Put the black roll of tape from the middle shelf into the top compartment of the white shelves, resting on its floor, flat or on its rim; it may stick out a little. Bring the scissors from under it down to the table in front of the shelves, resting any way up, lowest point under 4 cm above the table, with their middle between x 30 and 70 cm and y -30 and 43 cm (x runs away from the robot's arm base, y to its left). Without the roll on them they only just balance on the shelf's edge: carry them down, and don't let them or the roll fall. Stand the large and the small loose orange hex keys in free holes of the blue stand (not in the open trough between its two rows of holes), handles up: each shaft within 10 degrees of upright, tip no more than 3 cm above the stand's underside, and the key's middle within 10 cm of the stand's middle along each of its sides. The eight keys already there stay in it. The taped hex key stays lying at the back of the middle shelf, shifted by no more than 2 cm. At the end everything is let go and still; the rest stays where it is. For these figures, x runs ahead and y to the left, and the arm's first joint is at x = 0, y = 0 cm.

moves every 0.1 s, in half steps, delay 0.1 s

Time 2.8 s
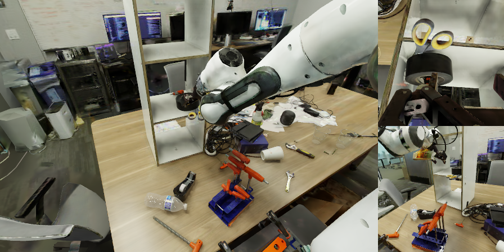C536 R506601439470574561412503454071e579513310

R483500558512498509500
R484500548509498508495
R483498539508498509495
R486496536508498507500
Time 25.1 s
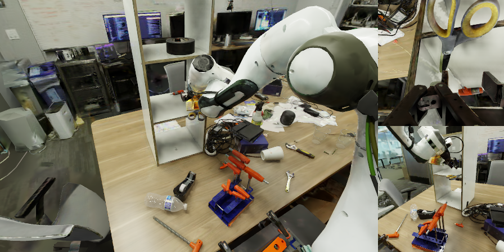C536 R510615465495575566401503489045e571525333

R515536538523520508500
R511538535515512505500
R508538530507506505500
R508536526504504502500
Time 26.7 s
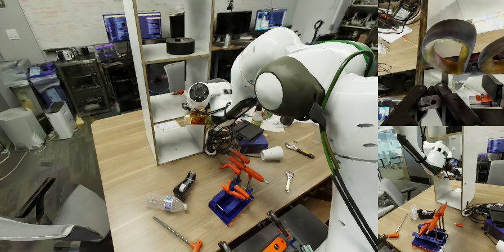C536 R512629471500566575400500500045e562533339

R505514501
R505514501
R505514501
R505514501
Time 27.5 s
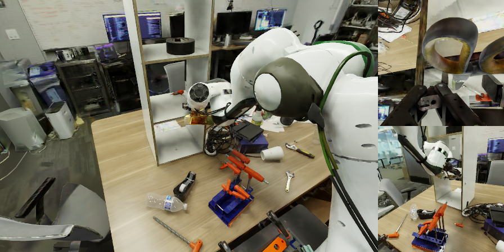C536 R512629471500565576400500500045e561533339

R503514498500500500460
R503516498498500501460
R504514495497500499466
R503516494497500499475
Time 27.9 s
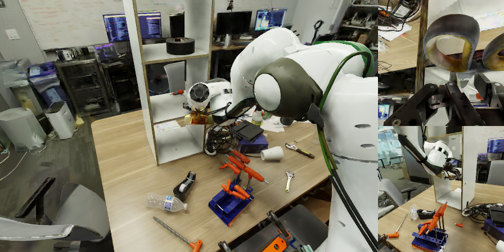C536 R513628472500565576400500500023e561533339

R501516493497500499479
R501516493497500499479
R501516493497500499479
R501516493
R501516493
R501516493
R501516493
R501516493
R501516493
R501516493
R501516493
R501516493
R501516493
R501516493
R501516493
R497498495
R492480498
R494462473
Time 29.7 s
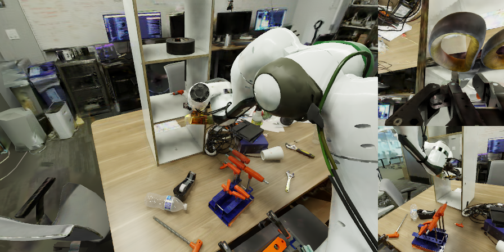C536 R513628472500565576400500500021e561533338

R497446451
R509446423
R523446399
R536448385
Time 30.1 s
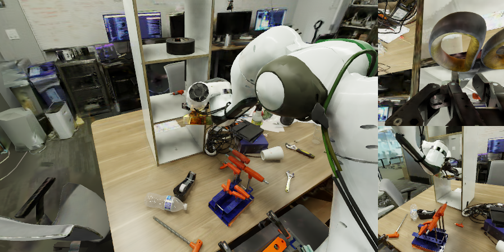C536 R511627467498566575400499498021e562530336

R538452405
R540444404
R539438402499506498490
R538432393
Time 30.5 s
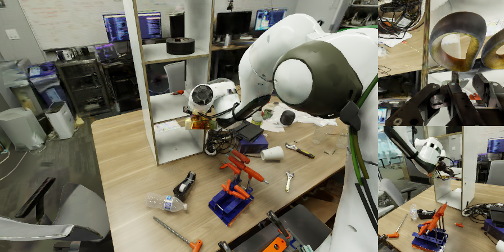C536 R513626456498567574400499498021e566524329

R533438412
R518404418494506497490
R503374425487506498490
R469358426479504496490
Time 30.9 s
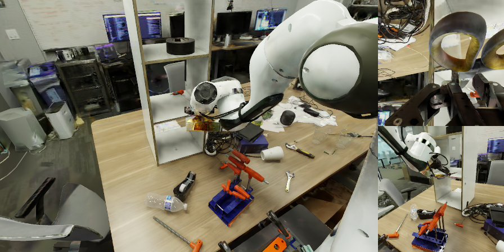C536 R514620447498569572400498500021e571519321

R443358417476502495490
R432396412477500492490
R427434417480498493490
R429464428480498493490
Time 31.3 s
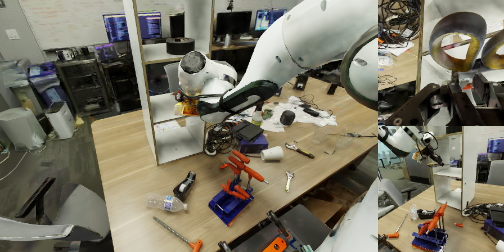C536 R504603438500576565400497503021e574515312

R453478451485498495490
R453490458485500495490
R447500459485500495490
R433508455483500494490
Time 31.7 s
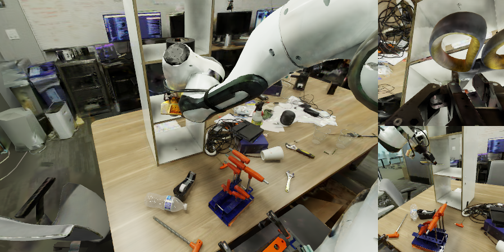C536 R494602430500580560400497504021e572515310

R444502463485498495490
R452520468487498494490
R459536473488498495490
R461554472486498496490
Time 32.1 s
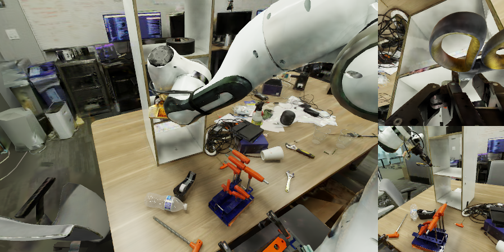C536 R486607425501583555400498505021e568517312

R470540476489500497490
R475546480490500499490
R482552485493502499490
R483564487492502502490
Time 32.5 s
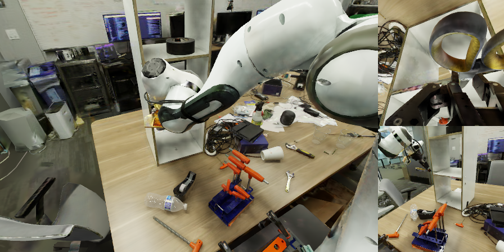C536 R482617423503586551400500505021e563519316

R487546489494500501490
R487552489
R488554491497500502490
R489564493
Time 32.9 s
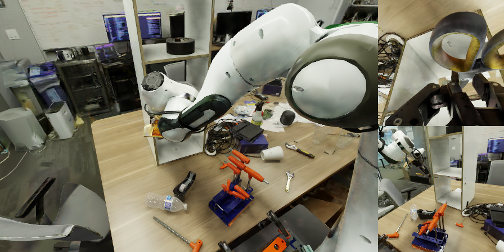C536 R480629421503588548400501506021e559522320

R490546494
R493552495498498501490
R494554497497498502490
R492562498
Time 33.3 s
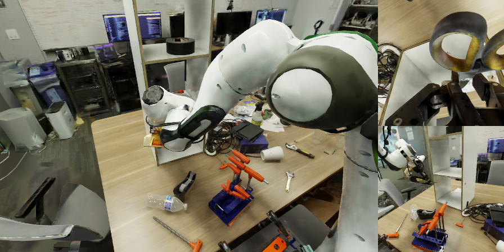C536 R479641420503589546400500506021e555526324

R493546499
R491550500498500501490
R488554500
R485562502498500501490
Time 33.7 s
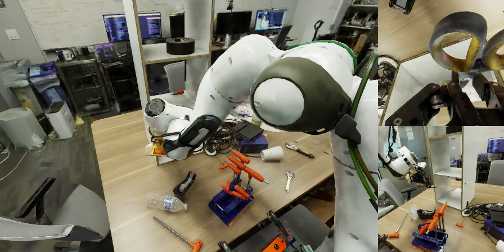C536 R479653419503590544400500506021e551530327

R486544503
R486548503498500501490
R484552504
R484562504500500500490
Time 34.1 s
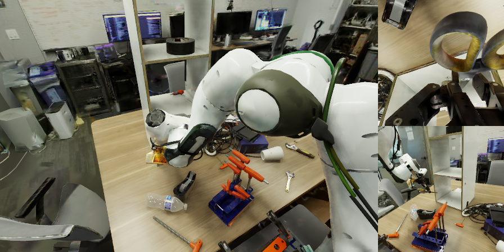C536 R478664418503591542400500506021e547536331

R484546504
R483550507500498500490
R483554507
R484558509501500502490
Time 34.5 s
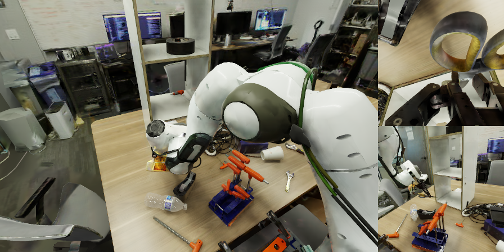C536 R477676417503591540400501506021e542542334

R486566508
R487572510
R485556511
R486550512
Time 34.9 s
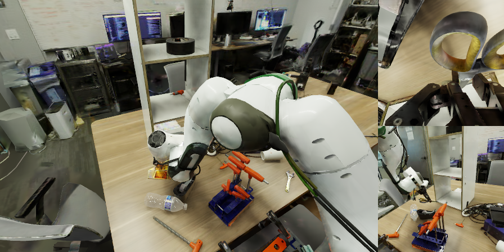C536 R477691417503592539400501507021e537551337

R485542513
R485520513
R485514513
R486510512
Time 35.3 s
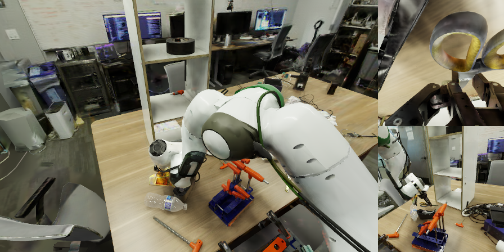C536 R477699417503592539400501507021e534557339

R488502511
R491508508
R492510507
R492512507
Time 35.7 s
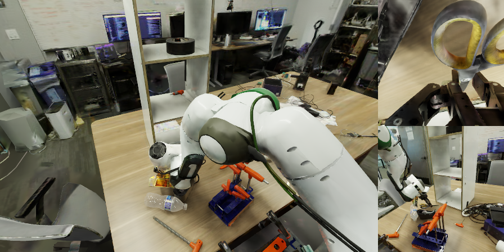C536 R476702417503592540400500507021e533561339

R492508507
R492506507
R492504507
R492504507
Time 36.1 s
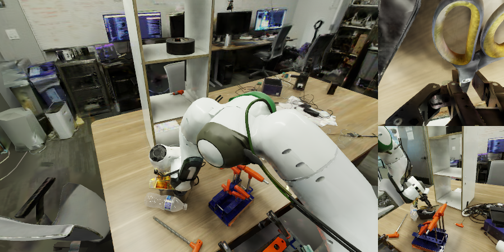C536 R476705417503592540400500507021e532563340

R494506506
R494500506
R494496506
R494490506
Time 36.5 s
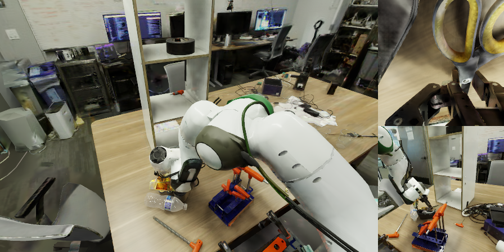C536 R476707418503592540400500507020e531565340

R494488506
R494486506
R494486506
R494486506
R496488505
R497488502
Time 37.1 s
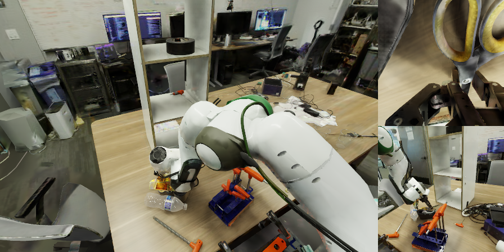C536 R476707418503591541400500507020e531565340

R500490500
R502492499
R503494498
R503494498
R503494498
R503494498
R503496498
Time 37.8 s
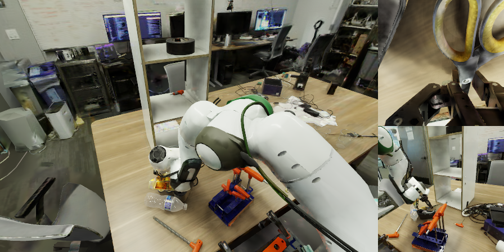C536 R475706419502591541400499507020e531565340

R504496495
R504498495
R506500494
R504500495
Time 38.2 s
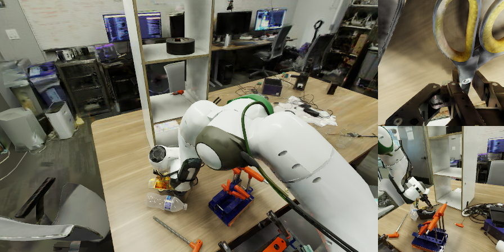C536 R475706419502591541400499507020e531565340

R502500496
hold
hold
hold
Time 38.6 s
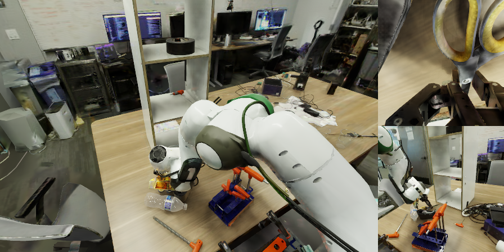C536 R475706418502591541400500507020e531564340

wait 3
R501500502499500498520
R501500502499500498520
R500500500500498500520
R497500499498498501513
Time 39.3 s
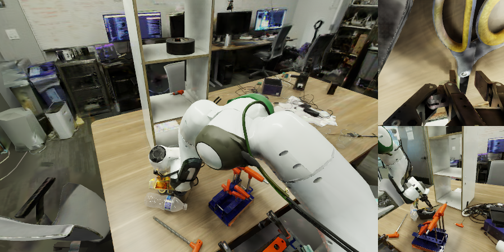C536 R476706418503591541400500507031e531564340

R499502498498498501505
R499504498
R499504498
R499504498
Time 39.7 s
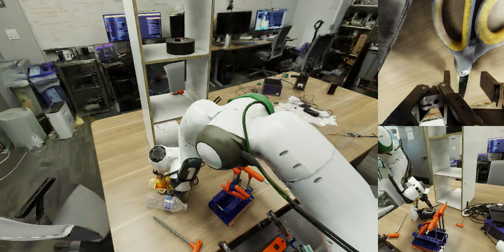C536 R476706418503591541400500506040e531564340

hold
hold
hold
hold
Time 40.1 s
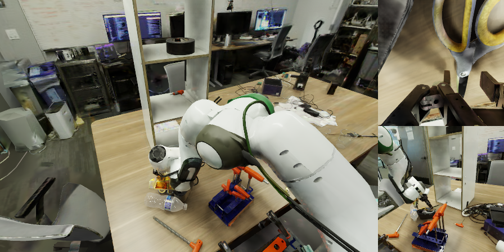C536 R476706418503591541400500506040e532564340

R498480501
R497458499
R497420499
R501388497
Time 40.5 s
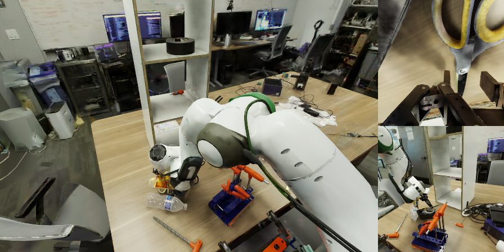C536 R475704419502591541400500505040e533562340

R510370478496496498500
R521364456494490494500
R531402425488480491500
R541442403485472490500
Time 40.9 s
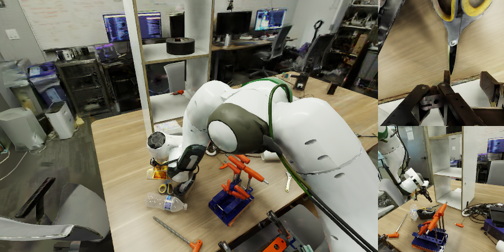C536 R474687418499592540400499500040e538551338

R541476407485474490500
R542494405485472490500
R536500406486470492500
R528498420488474495500
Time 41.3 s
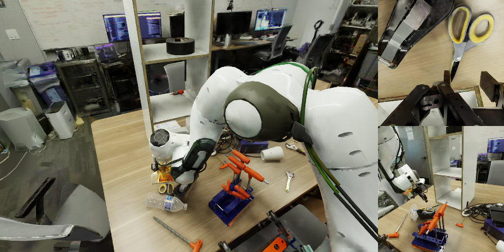C536 R478682404499594533401504485040e544541334

R528494420488472495500
R530492419488468495500
R526490428489472497500
R526490425489472497500
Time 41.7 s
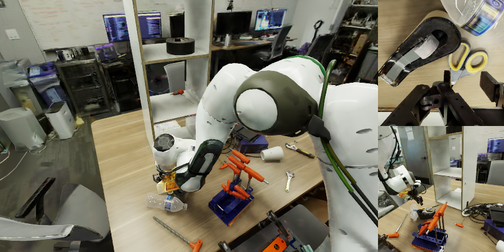C536 R481683391498596526405506469040e548537333

R527490422489470497500
R525492431489474497500
R525492426489472497495
R525492423489470497495
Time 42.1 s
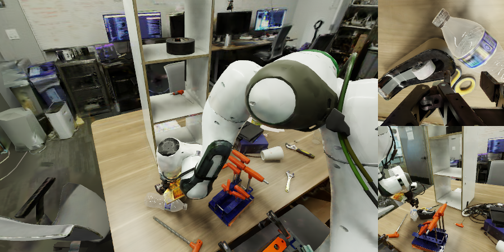C536 R485684378497598520412507453040e551533332

R523492432489474497500
R523490427489474497500
R524490424487472498500
R522490434489476497500
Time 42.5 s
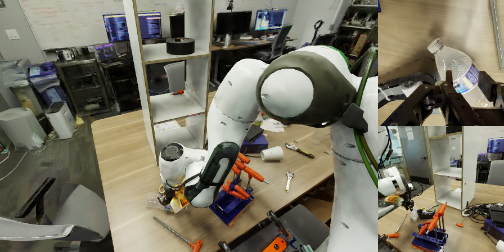C536 R488684366497599513422506438035e554530330

R523490432489474497500
R524490429488472495500
R521490435491476496500
R522506437491478496500
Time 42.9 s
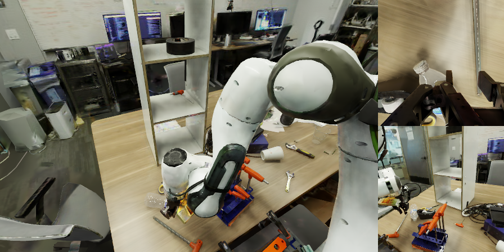C536 R491685352498600505435502424035e557528329

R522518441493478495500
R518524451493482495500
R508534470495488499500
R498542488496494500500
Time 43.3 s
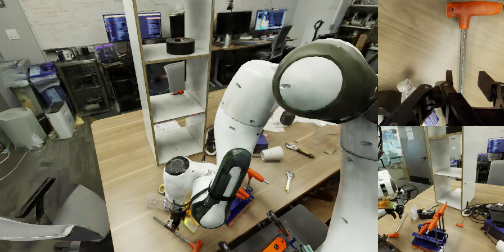C536 R495687343501600501443501418035e557528329

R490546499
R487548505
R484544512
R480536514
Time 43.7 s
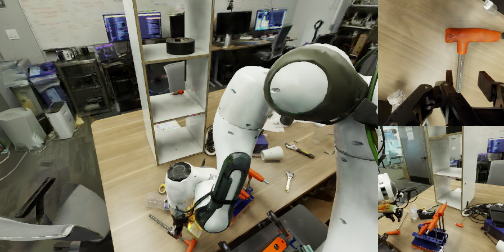C536 R498692340502600498447499415035e555530331

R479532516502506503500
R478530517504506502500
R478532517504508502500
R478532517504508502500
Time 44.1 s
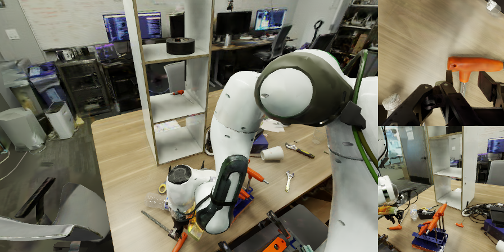C536 R497694340501600498449499414035e553532332

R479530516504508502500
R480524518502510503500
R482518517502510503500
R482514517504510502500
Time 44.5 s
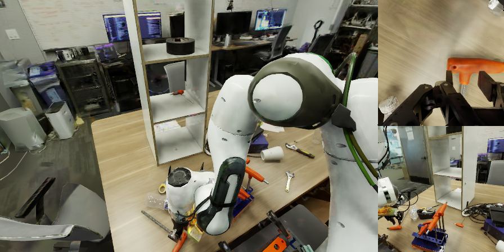C536 R497697339501600498449499414035e551534333

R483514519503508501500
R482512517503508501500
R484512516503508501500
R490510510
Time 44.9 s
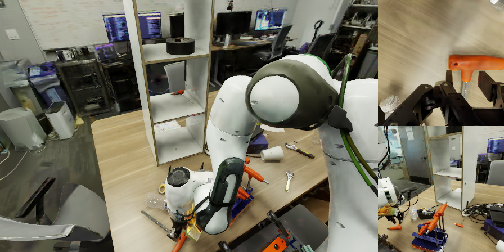C536 R496698341501600499446500416035e550535333

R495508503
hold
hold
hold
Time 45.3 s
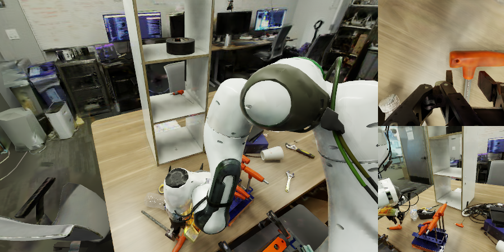C536 R495699342501600500445500416035e548536333

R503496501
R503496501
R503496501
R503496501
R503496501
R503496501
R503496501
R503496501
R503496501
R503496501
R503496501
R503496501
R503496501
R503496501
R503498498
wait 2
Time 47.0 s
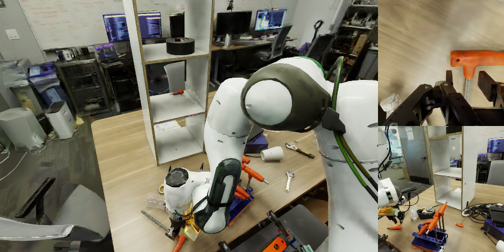C536 R495699342501600500445500417035e549536333

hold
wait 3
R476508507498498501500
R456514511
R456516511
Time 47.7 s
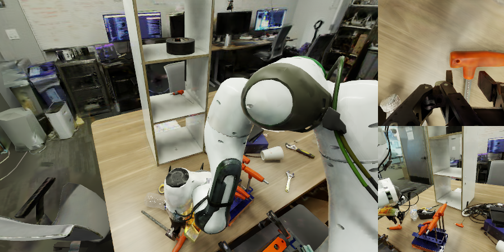C536 R494698342500600500445500416035e549536333

R451528512497498499500
R457540509
R458546508496498498500
R464544505
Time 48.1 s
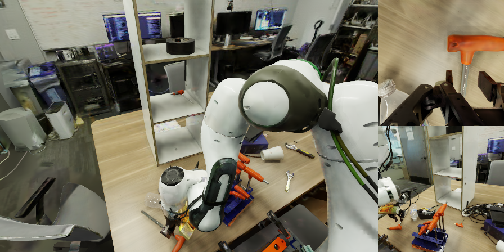C536 R489698344498600501446500416035e548538334

R473546501
R481546499
R485544497
R488544500
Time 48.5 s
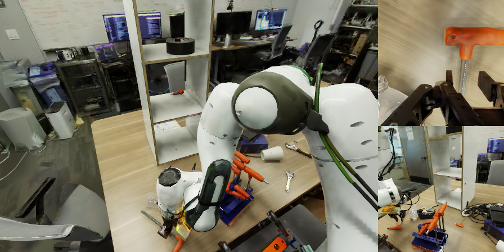C536 R486702344498600500447499415035e546541336

R489540501
R490540503
R490542503
R492538502501500497464
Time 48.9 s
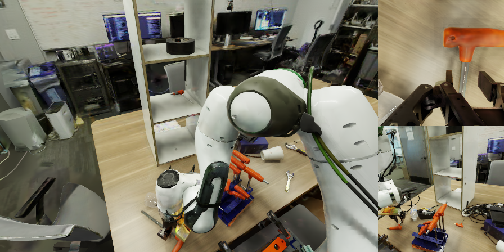C536 R486704344499600499447499415035e544543337

R491532500501500497464
R489528501501500497467
R489524501499502498476
R490524503499502498485
